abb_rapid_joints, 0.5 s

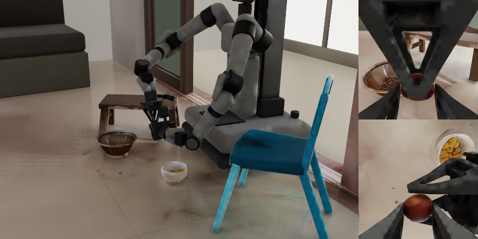R joints -51 27 -61 -83 -50 -53 -54, 416 -5 234, -5 24 -97, -14 96 25, 31. L joints -37 27 -86 -52 65 -57 -48, 415 1 215, 16 -99 0, -99 -16 1, 40. Camera 931 1690 885, -33 -88 -34, -94 35 0
T_ROB_R: MoveAbsJ [-51.0,27.2,-61.0,-83.5,-49.6,-52.8,-53.9], vmax, fine, tool0;
T_ROB_R: g_MoveTo 31.1;
T_ROB_L: MoveAbsJ [-36.6,27.0,-86.2,-51.9,64.6,-57.0,-48.2], vmax, fine, tool0;
T_ROB_L: g_MoveTo 39.9;

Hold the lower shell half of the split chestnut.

T_ROB_R: MoveAbsJ [-50.8,27.4,-60.9,-83.7,-50.0,-52.8,-53.5], vmax, fine, tool0;
T_ROB_R: g_MoveTo 18.4;
T_ROB_L: MoveAbsJ [-36.7,27.0,-86.2,-51.9,64.6,-56.9,-48.2], vmax, fine, tool0;
T_ROB_L: g_MoveTo 29.0;
